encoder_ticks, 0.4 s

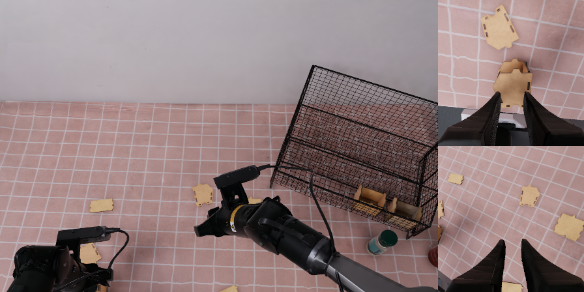R joints 47 92 -66 -1 38 27, 268 8 157, 30 36 -88, 41 -88 -22, 20. L joints -5 65 -30 -3 58 -10, 146 282 85, -1 1 -100, 11 -99 -1, 27. Camera 18 8 939, 47 0 -88, 0 -100 1
2585,3096,1293,2035,2485,2354,20,1997,2786,1707,2014,2713,1937,27

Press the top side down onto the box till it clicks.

2585,3096,1293,2035,2485,2354,20,1983,2779,1731,2007,2696,1922,24
